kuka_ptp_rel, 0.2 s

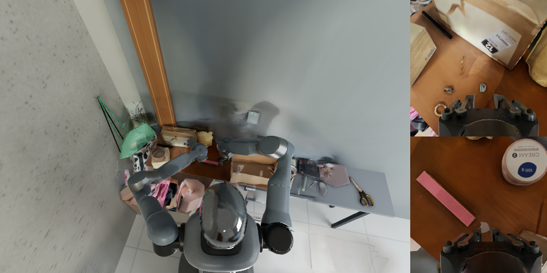R joints -135 -81 69 78 147 -38 20, 531 -47 24, 8 4 -100, 49 -87 0, 16. L joints -1 -58 44 -90 -129 4 -87, 577 162 48, 37 21 -90, 50 -87 0, 35. Camera -138 37 1373, 55 2 -83, 1 -100 -2

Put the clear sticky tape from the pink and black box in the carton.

R: PTP_REL {A1 0.06, A2 -0.01, A3 0.07, A4 0.02, A5 0.07, A6 -0.04, A7 0.07}
R: GRIP(9.4)
L: GRIP(35.5)
